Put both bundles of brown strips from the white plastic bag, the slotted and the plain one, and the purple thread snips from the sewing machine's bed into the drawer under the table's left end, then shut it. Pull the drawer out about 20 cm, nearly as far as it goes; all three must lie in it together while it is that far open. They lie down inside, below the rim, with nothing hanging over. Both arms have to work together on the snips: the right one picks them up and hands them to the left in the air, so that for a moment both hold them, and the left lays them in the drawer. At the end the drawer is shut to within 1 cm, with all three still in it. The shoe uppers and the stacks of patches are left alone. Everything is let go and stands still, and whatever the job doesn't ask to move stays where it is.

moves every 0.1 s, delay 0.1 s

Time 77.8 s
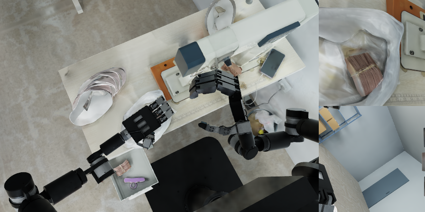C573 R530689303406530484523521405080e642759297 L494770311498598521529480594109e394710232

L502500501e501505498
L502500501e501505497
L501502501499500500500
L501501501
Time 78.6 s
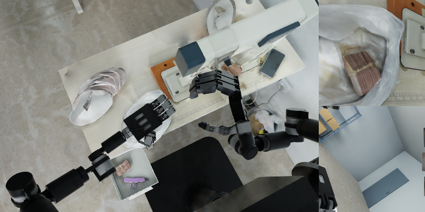C573 R530689303406530484523521405080e642759297 L495770312497598519528483594109e395711233

hold
hold
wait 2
L495503502501499504500
L490507503502498507500
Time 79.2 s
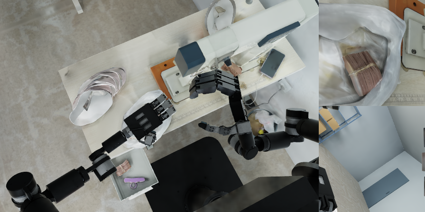C573 R530689303406530484523521405080e642759297 L495771312495598519528483594109e395712232

L489508502502497507500
L490507502502497507500
L490507502502497507500
L489507502503497507500
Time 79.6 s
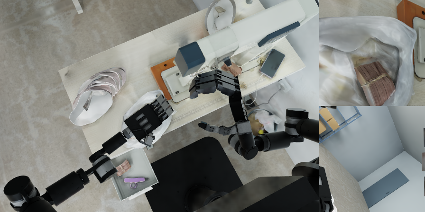C573 R530689303406530484523521405080e642759297 L489774314481595524526481595109e394715229

L489508502502497507500
L491508502502497506500
L491508501502497506506
L490508501502497507506
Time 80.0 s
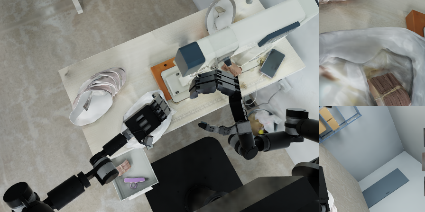C573 R530689303406530484523521405080e642759297 L486777315472592526524480595114e395719224

L491507501501498506500
L493507500501498505500
L496504500501498503500
L496505500500499503500
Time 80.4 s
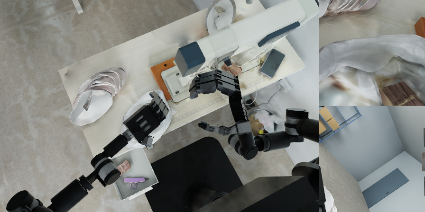C573 R530689303406530484523521405080e642759297 L483779316464589527522480595114e397725219

L495506501501499504500
L495506501501499503500
L496506500501499503500
L497504501501499503500e506511493
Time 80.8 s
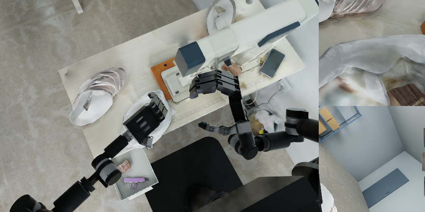C573 R530689303406530484523521405080e642759297 L480781317459587528522479595114e399729216

L497505500501499502500
L499505500
L500505500
L500503501500500501500
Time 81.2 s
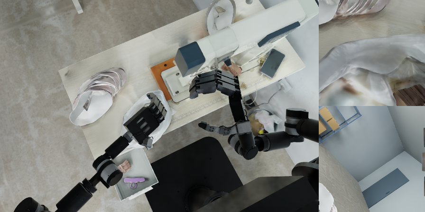C573 R530689303406530484523521405080e642759297 L479783317457586529521479595114e400731215

L499503501
L499504500
L500503500500499501500e503504497
L500502500e504505497
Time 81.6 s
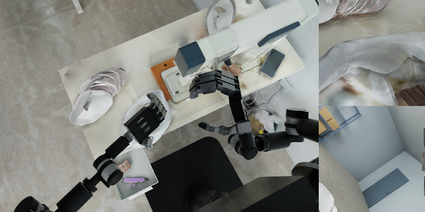C573 R530689303406530484523521405080e642759297 L480784317457586528521480596114e400732215

L499502501
L499502501
L499502501
L499502501
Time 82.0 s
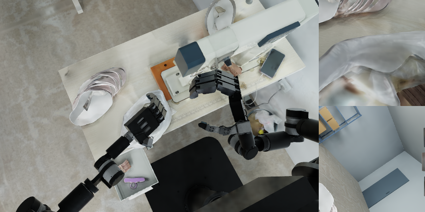C573 R530689303406530484523521405080e642759297 L479786317455585528521479596114e401733215

L500502500
L500502500501500501500
L500502500
L500502500
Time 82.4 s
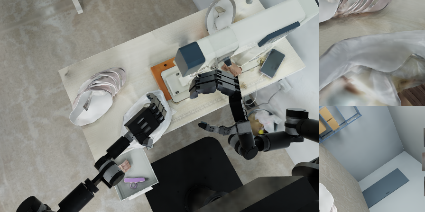C573 R530689303406530484523521405080e642759297 L479787317455584529521479595114e401733215

L499502501
L499502501
hold
hold
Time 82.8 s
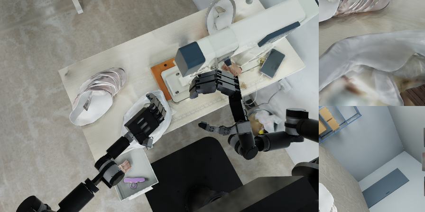C573 R530689303406530484523521405080e642759297 L479787317455584529521479595114e401732215

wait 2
L499505498
L499509497
L499510498
L500510500
